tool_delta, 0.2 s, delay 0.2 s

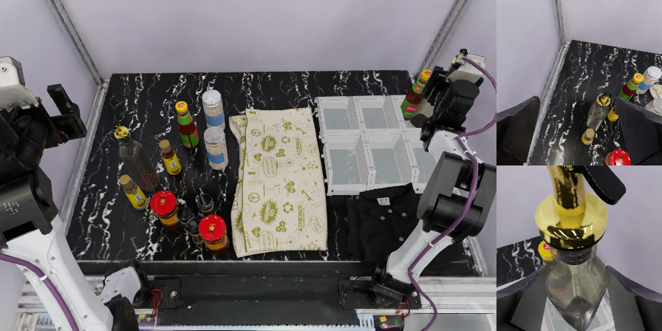R 523 730 686, 38 8 92, 92 0 -38, 63. L -372 491 409, -21 20 96, 98 -1 21, 86. Camera 953, -2 86 51, 100 2 0

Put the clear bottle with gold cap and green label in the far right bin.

R468498506500498500460 L500500500
